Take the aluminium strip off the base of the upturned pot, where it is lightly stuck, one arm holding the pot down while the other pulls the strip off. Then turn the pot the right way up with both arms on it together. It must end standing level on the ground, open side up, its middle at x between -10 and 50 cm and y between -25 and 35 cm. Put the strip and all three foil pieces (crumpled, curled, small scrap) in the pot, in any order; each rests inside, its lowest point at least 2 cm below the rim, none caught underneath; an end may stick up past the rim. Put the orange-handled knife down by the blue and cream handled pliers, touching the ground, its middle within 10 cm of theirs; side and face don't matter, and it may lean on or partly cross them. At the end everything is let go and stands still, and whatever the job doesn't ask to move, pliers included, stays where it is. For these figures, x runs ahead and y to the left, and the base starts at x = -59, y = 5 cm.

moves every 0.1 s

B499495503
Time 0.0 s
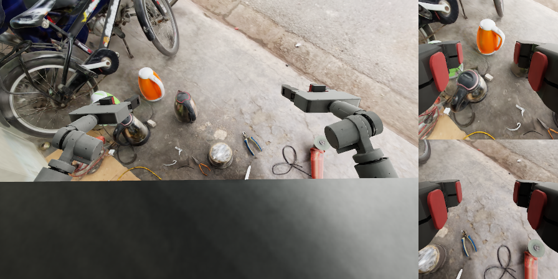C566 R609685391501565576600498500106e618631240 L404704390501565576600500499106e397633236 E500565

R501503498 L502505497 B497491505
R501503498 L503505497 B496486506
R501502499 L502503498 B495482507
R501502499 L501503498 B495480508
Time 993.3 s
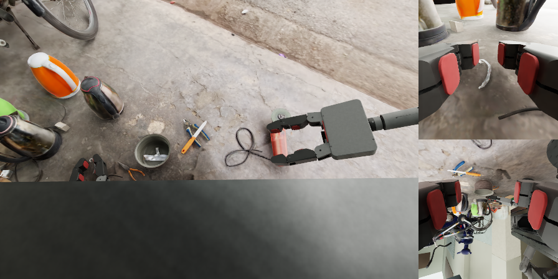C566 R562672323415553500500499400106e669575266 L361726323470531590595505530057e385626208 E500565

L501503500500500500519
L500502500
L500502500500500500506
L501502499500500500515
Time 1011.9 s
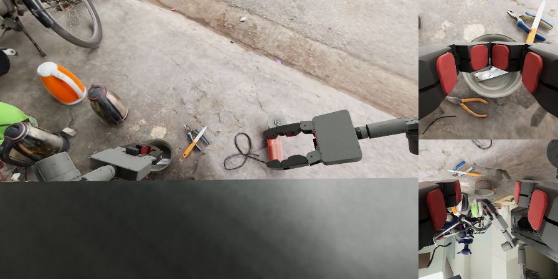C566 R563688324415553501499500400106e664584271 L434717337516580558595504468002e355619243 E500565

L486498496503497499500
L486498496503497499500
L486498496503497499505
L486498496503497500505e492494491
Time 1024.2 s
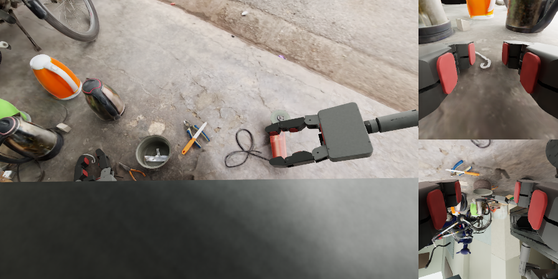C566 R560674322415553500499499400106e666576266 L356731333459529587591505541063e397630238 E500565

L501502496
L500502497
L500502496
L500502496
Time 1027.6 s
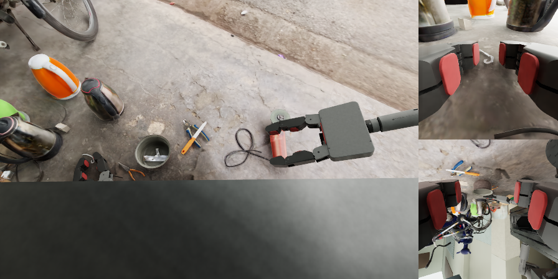C566 R560672322415553500499499400106e666575266 L356730329459529587591505542051e392631238 E500565

L499502498e521500491
L499502498e521500490
L499502499500499500493e508501502
L499502499500499500493e508501500
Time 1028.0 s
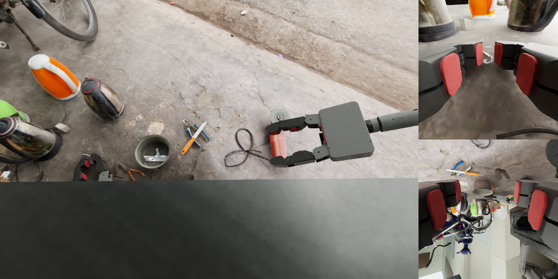C566 R560672322415553500499499400106e666575266 L355730329458529586591505542036e392631239 E500565

L500500500500500500511
L500500500500500500506
L504501500
L505501501
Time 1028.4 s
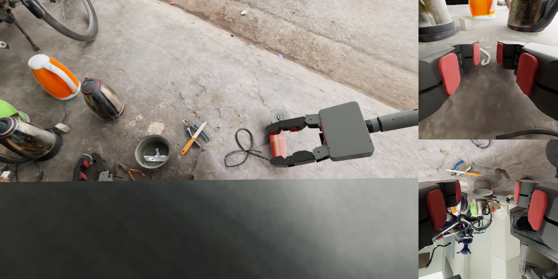C566 R560672322415553500499499400106e666575266 L356730329458529586590505542037e393631239 E500565

hold
L500501500500500500509
hold
hold
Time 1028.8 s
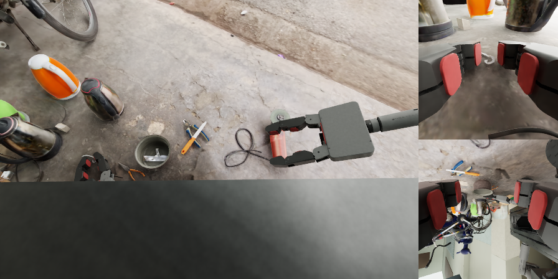C566 R560672322415553500499499400106e666575266 L357730330459529586591505542039e393631239 E500565

hold
hold
hold
L500500499500500500505
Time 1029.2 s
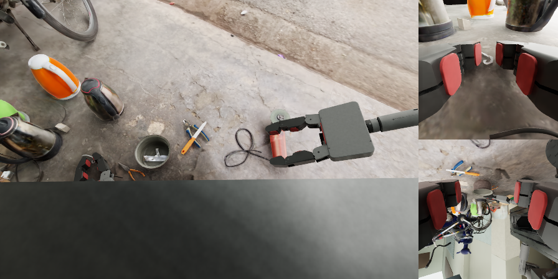C566 R560672322415553500499499400106e666575266 L357730330459529586591505542041e393631239 E500565

hold
hold
hold
L500501500500500500513
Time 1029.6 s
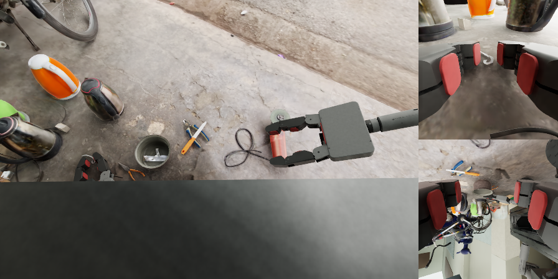C566 R560672322415553500499499400106e666575266 L356730330458529586591505542038e393631239 E500565

hold
L500500500500500500507
hold
L500501500500500500509
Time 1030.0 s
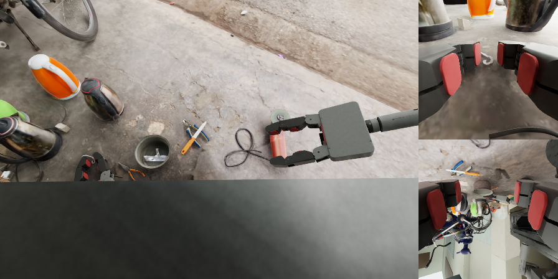C566 R560672322415553500499499400106e666575266 L357730330459529586591505542040e393631239 E500565

hold
hold
hold
hold
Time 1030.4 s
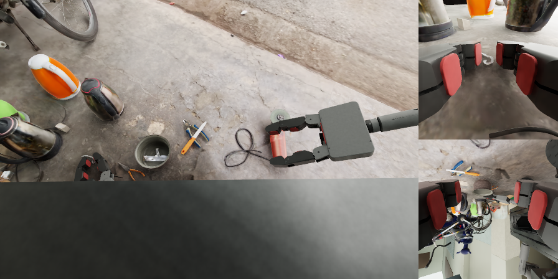C566 R560672322415553500499499400106e666575266 L357730330459529587591505542041e394631239 E500565

hold
hold
L500502500
L500503500499500501500
L500503499499500501481e498500495
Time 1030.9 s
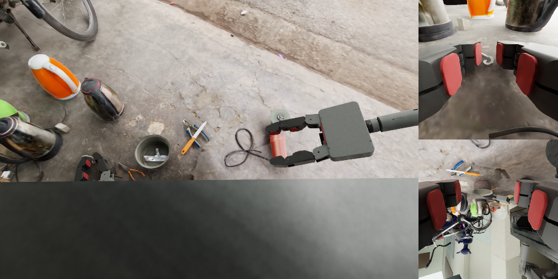C566 R560672322415553500499499400106e666575266 L357730330458528586591505542031e395631240 E500565

L500503499500500500481e498500494
L500500500500500500510
L500500500500500500500
L499502499499500500505
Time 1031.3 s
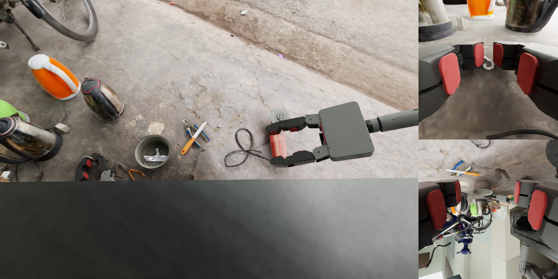C566 R560672322415553500499499400106e666575266 L357730330458529586591504542021e395631239 E500565

L499501500500500500513
hold
Le505500504
L500501500500500500512
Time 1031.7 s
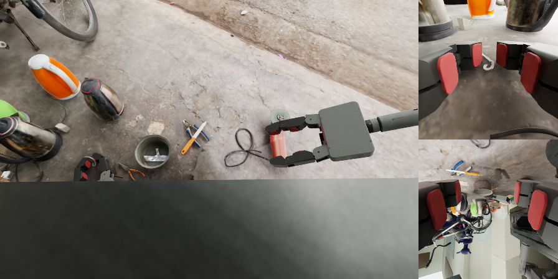C566 R560672322415553500499499400106e666575266 L356730330458529586591505542020e395631239 E500565

hold
hold
L500501500500500500508
hold
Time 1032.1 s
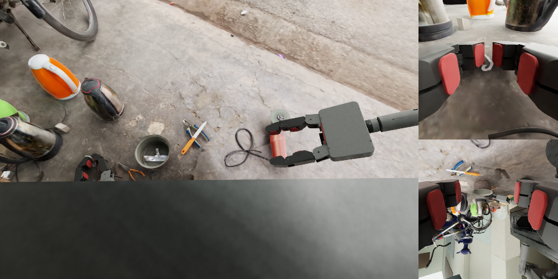C566 R560672322415553500499499400106e666575266 L357730330459529586591505542019e395631239 E500565

L501500500500500500509
hold
L500501500500500500509
L500501500500500500514
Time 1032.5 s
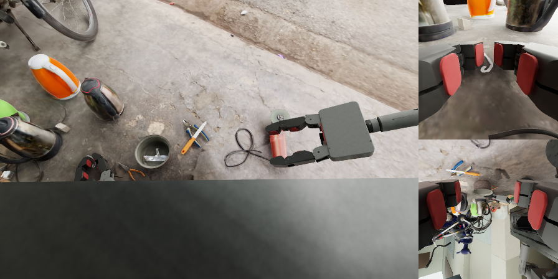C566 R560672322415553500499499400106e666575266 L357730330458529586591505542021e395631239 E500565

hold
hold
L500500500500500500517
hold
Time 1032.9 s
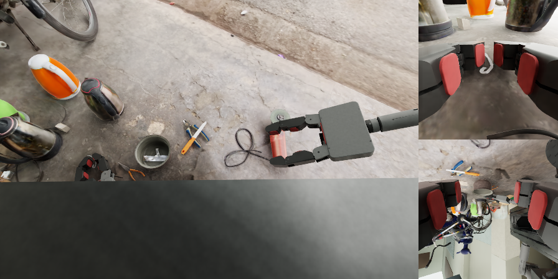C566 R560672322415553500499499400106e666575266 L357730330459529586591504542018e396631240 E500565

hold
L499500499500500500514
hold
L500500500500500500509
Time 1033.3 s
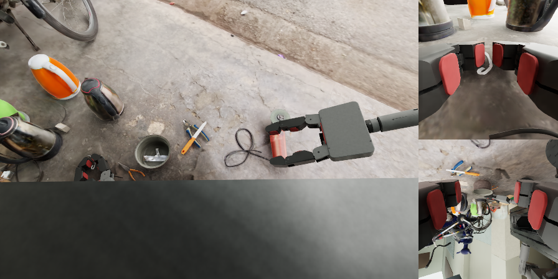C566 R560672322415553500499499400106e666575266 L357730330458529586591505542019e396631239 E500565

L500501500500500500517
hold
L500500500500500500517
hold
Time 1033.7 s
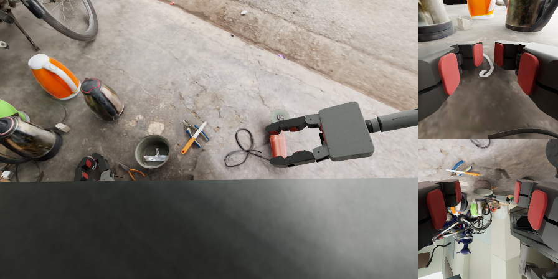C566 R560672322415553500499499400106e666575266 L357730330458529586591504542020e395631239 E500565

hold
L500501500500500500516
hold
hold
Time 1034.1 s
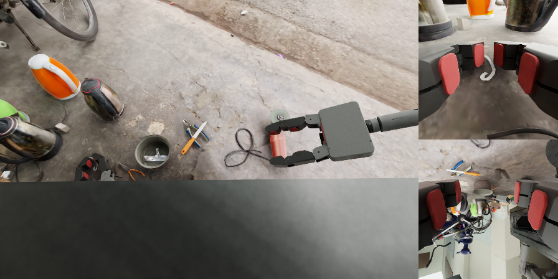C566 R560672322415553500499499400106e666575266 L357730330459529586591504542017e395631239 E500565

L500500500500500500508
L500501500500500500511
hold
hold
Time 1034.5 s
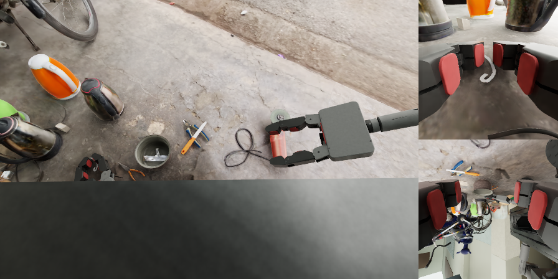C566 R560672322415553500499499400106e666575266 L357730330459529586591505542020e395631239 E500565

L500500500500500500508
L500500500500500500506
hold
L500501500500500500516
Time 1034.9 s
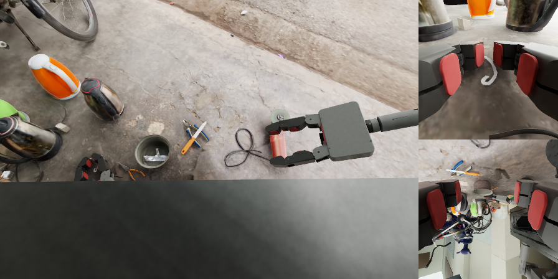C566 R560672322415553500499499400106e666575266 L357730330458529586591505542021e395631240 E500565

L500501500500500500510
hold
L500500500500500500506
L500500500500500500511
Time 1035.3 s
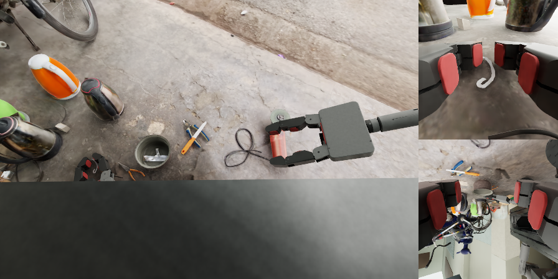C566 R560672322415553500499499400106e666575266 L357730330459529586591505542022e396631240 E500565

hold
hold
L500501499500500500513
L500501499500500500512
